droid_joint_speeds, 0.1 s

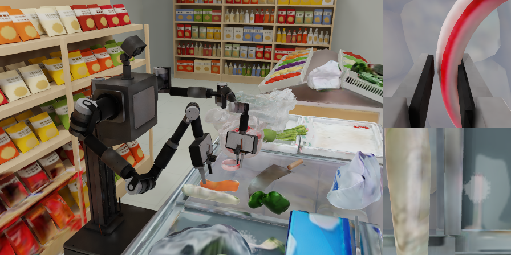R joints 156 -77 -103 -89 29 137 18, 604 -312 159, 22 1 -98, 3 -100 0, 81. L joints -1 88 5 -62 -100 77 43, 650 53 51, -2 -19 -98, -98 21 -2, 13. Torso joints 492. Base. Camera 1035 -1629 877, -33 88 -34, 93 36 0

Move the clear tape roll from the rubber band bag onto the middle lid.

[0.00, 0.00, 0.00, 0.00, 0.00, 0.00, 0.00, 0.01, 0.02, -0.03, 0.03, -0.04, -0.02, -0.07, 0.00, 0.92, 0.000, 0.000, 0.000, 0.00]
